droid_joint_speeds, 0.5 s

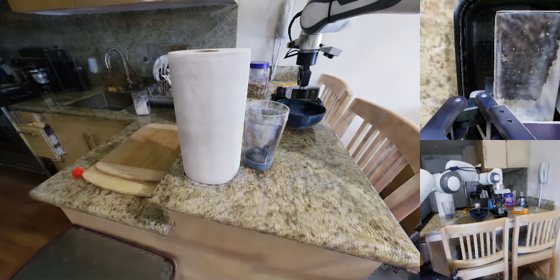R joints -21 47 4 -53 -4 98 -57, 717 -253 78, -3 -2 -100, -62 79 0, 56. Camera 336 533 304, 69 -50 -53, -60 -80 -2

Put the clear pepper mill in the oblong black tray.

[-0.03, -0.02, 0.02, -0.11, 0.01, 0.09, -0.03, 0.82]
